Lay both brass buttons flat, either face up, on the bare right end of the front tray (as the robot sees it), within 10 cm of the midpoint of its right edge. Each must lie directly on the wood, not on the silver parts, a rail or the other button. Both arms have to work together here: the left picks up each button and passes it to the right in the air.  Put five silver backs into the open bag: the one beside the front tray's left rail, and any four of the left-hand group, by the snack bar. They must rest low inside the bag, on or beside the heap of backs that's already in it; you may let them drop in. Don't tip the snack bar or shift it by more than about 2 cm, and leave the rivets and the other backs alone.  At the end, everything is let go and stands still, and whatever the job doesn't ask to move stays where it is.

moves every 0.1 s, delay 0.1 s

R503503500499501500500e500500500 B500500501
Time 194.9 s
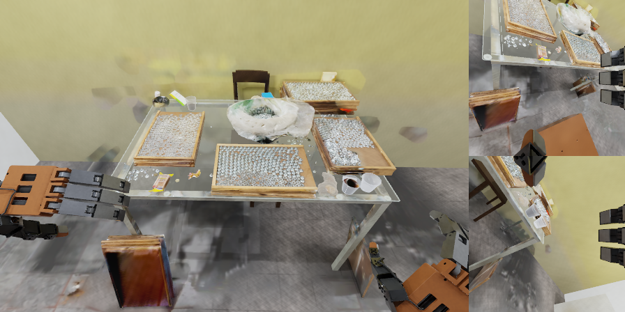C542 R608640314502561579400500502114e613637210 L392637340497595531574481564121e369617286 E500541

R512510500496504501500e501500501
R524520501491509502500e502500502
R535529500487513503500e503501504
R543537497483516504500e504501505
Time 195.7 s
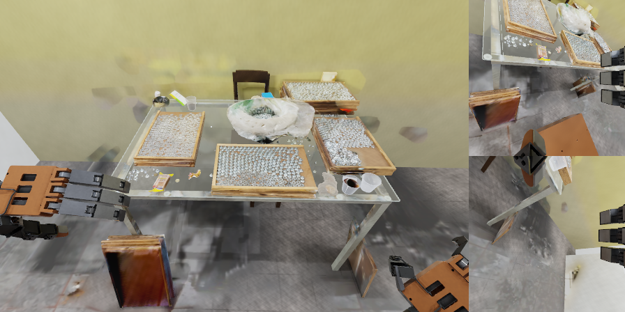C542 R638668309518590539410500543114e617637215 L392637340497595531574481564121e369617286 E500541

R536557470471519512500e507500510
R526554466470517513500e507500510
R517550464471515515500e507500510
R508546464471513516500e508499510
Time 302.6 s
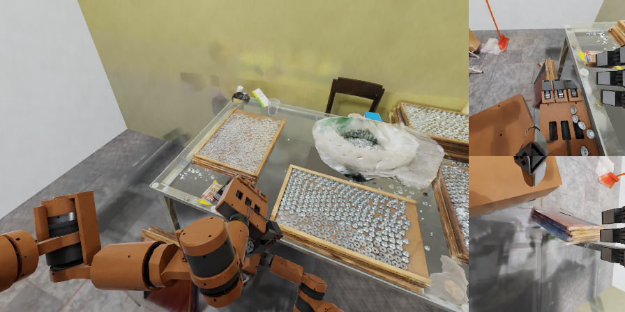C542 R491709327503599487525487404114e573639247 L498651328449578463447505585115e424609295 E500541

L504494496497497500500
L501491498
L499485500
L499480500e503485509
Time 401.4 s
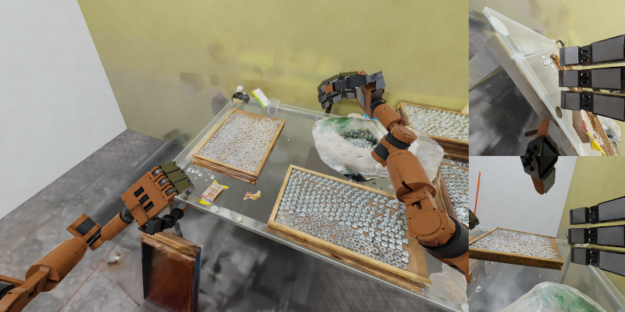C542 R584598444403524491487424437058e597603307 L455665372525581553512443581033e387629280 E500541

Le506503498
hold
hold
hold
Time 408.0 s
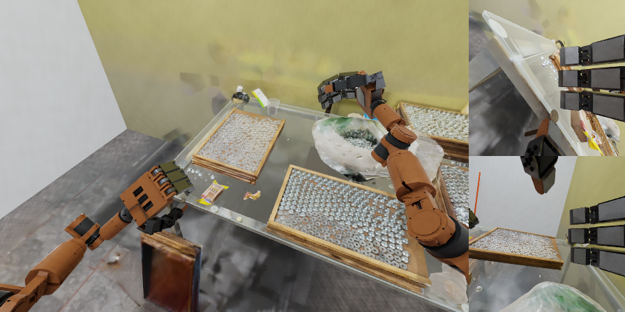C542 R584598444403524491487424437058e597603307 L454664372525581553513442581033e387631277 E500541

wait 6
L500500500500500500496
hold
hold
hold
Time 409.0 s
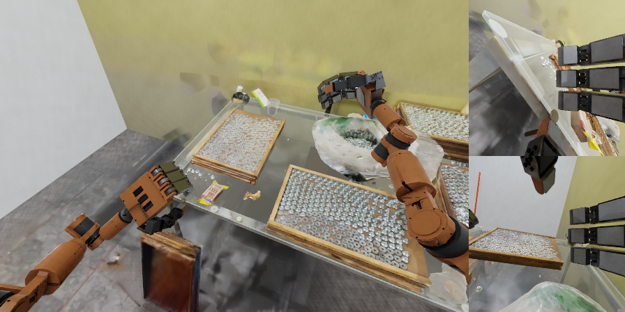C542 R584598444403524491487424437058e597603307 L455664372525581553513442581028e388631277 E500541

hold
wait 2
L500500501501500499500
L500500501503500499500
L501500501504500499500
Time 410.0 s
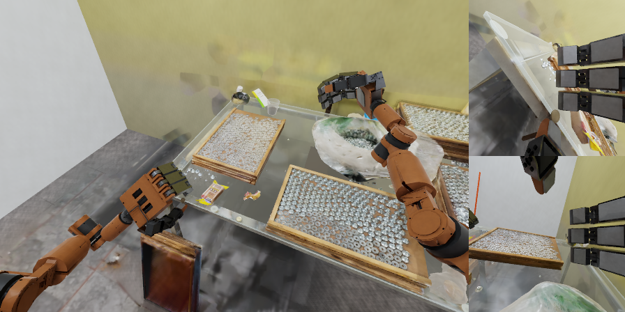C542 R584598444403524491487424437058e597603307 L454664372526578557511439578027e391627284 E500541

Le505497505
Le505497505
Le505498504
Le505498504
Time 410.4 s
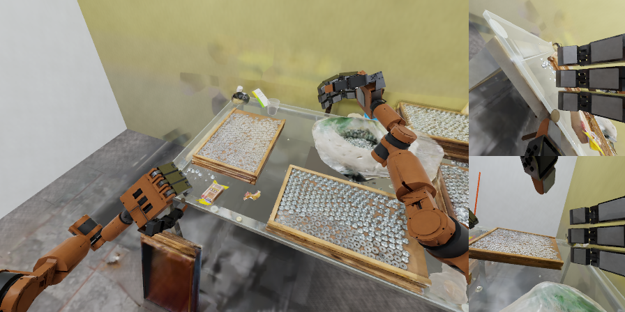C542 R584598444403524491487424437058e597603307 L454664372527578557511439578027e391627284 E500541

Le505498504
Le505498503
Le505499503
Le505499503
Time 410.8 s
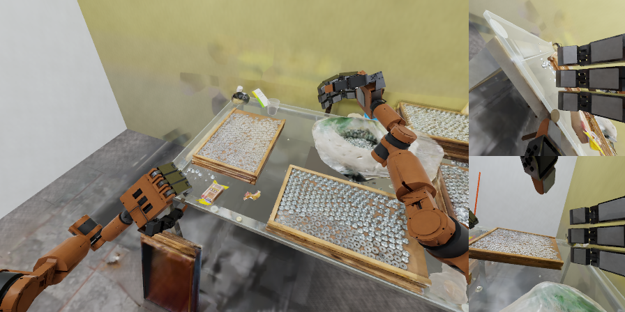C542 R584598444403524491487424437058e597603307 L454664372527578557511439578027e391627285 E500541

Le505498503
Le505498504
L500500500500500500496e502495507
Le503495506
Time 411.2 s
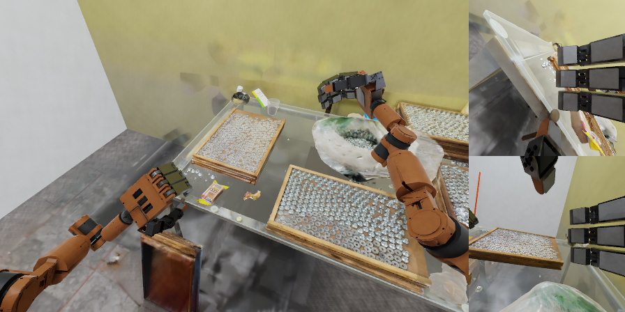C542 R584598444403524491487424437058e597603307 L455664372527578557511439578025e391627285 E500541

L499498501e504498503
Le504499503
Le504498504
Le505498504
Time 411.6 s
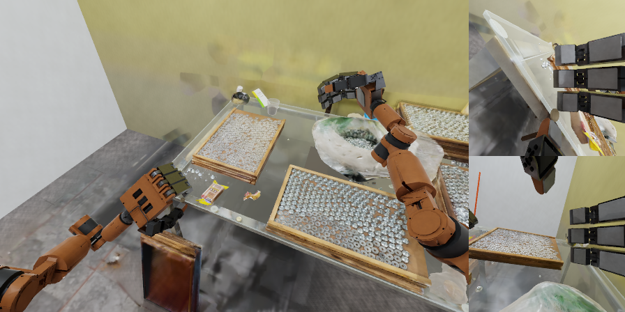C542 R584598444403524491487424437058e597603307 L455664372527577557511439578022e390626285 E500541

Le505499503
Le505499503
Le505499503
Le505499502
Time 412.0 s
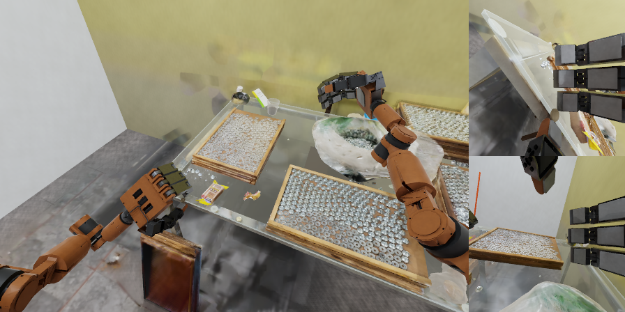C542 R584598444403524491487424437058e597603307 L455664372527578557511439578022e390626286 E500541

Le506500502
L500498500e501499501
L500496501e499503496
L500495500499501500500e495512483
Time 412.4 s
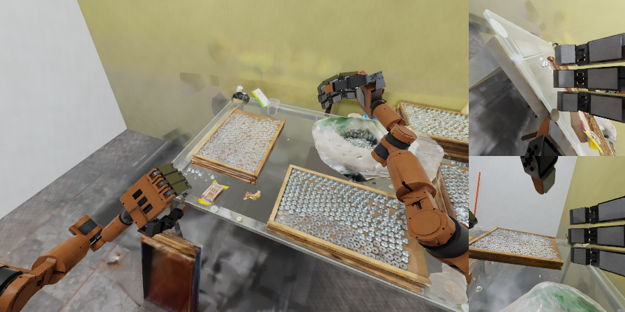C542 R584598444403524491487424437058e597603307 L454664372527578557511439578022e389626284 E500541

L500492500498501501500
L500491500492502504500e478514471
L500489501487503506500
L501491505486503507500
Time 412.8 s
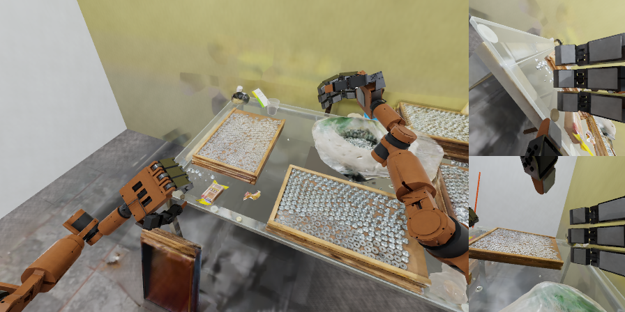C542 R584598444403524491487424437058e597603307 L455659373525584547517448584023e383630277 E500541

L503493509485503507500
L502495509490502505500
L501497507495501503500
L501500504496501502500
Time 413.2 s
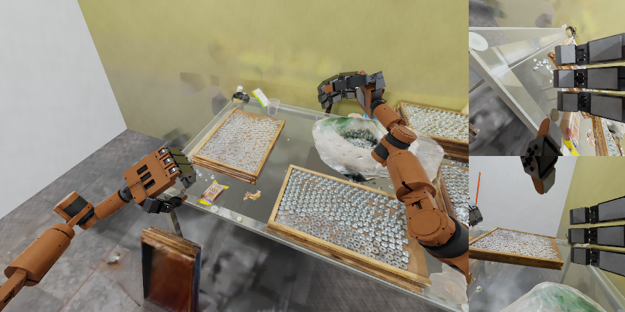C542 R584598444403524491487424437058e597603307 L456656375521592533522462590023e377629276 E500541

L501500504496501502500
L502499504497501501500
L501500503498501501500
L501500503498501501500
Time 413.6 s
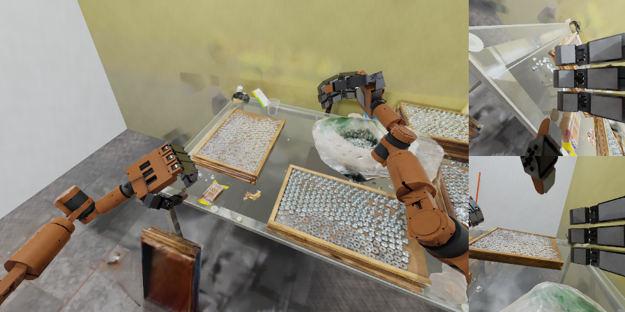C542 R584598444403524491487424437058e597603307 L457656377520594528525467591023e376627278 E500541

L501499503497500501500
L501499502497500501500
L501501502498500502500
L501500503498501502500
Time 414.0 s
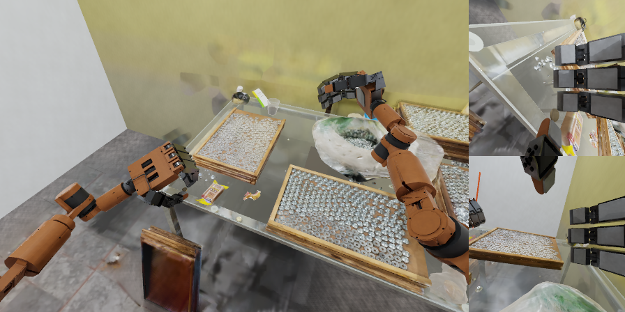C542 R584598444403524491487424437058e597603307 L457657378518595524525472593023e376626280 E500541

L500500503497501502500
L501499503496501502500
L501500502496501502500
L501500502496501501500
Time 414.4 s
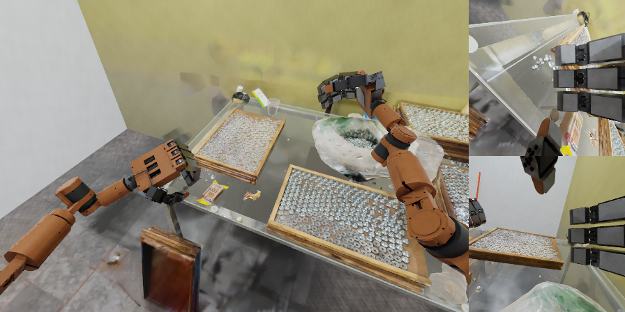C542 R584598444403524491487424437058e597603307 L458656379517597518528477593023e375624282 E500541

L501500503496501501500
L500500503497501502500
hold
hold
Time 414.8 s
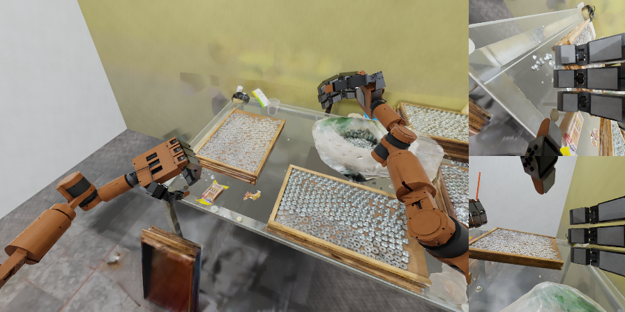C542 R584598444403524491487424437058e597603307 L458656379515598514530482594023e375622284 E500541

hold
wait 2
L501500500499500500496
hold
hold
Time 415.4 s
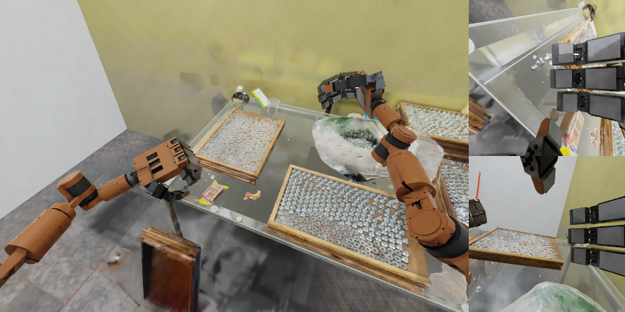C542 R584598444403524491487424437058e597603307 L458656379515598514530483594018e375622284 E500541

hold
hold
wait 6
L502493497497499497500e496501496
L507476486490499489500e487504488
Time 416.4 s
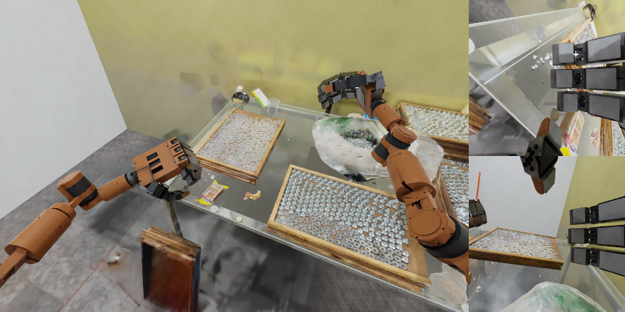C542 R585598444403524491487424437058e597603307 L458656379516598511528485595017e373623282 E500541

L513458471480500480500e479506479
L517449459474502475500e474505474
L515453457474503477500e475503475
L510468468481503484500e483502482
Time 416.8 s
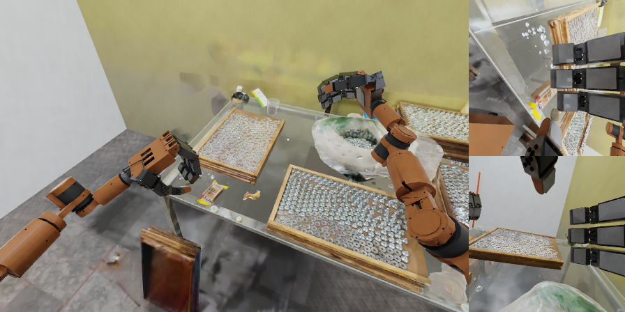C542 R584598444403524491487424437058e597603307 L465636364547586479530507595017e367624276 E500541

L504488487492501494500e493501492
L500498498
L500500500
hold
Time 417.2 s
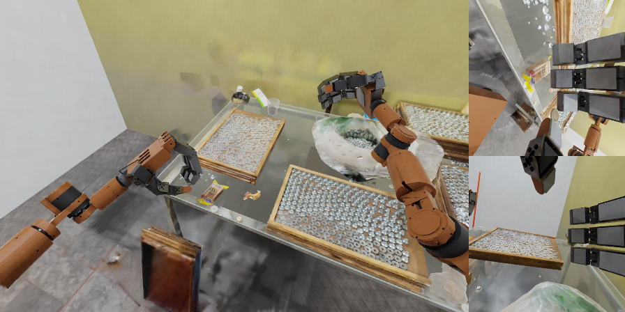C542 R584598444403524491487424437058e597603307 L466632361551581473532512594017e364625273 E500541

hold
L505498499498499497500e505503498
L518489499493499490500e515510497
L535479498485498480500e529516496
L547471498477498473500e541521492
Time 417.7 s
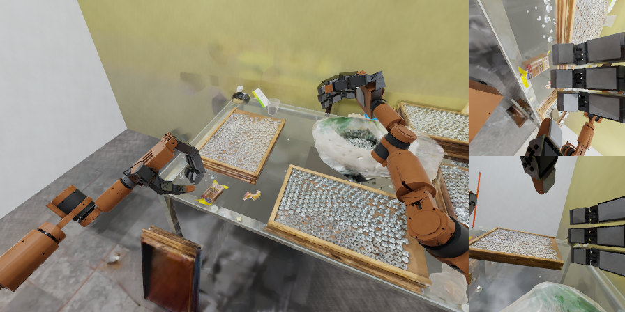C542 R584598444403524491487424437058e597603307 L471629360560573467532516594018e369627271 E500541

L551466499471498467500e551523488
L551466501466499464500e558521484
L551465501462502462500e564518481
L548469501461505462500e566512479
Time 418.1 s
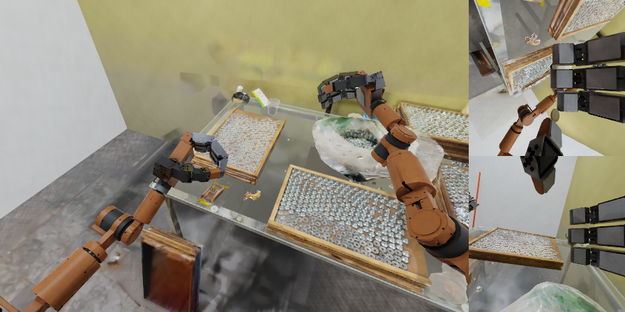C542 R584598444403524491487424437058e597603307 L492615361584517448543537582018e390636267 E500541

L544473500462507463500e564506478
L540477499466508467500e558501478
L534479498471508472500e549497481
L525485498478507479500e536496485
